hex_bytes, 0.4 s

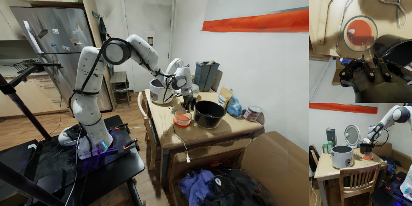R 282 523 664, 27 95 -15, 84 -17 51, 36. Camera 675, 0 56 83, 100 0 0

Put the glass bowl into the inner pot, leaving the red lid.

9425C58658106EA66C932
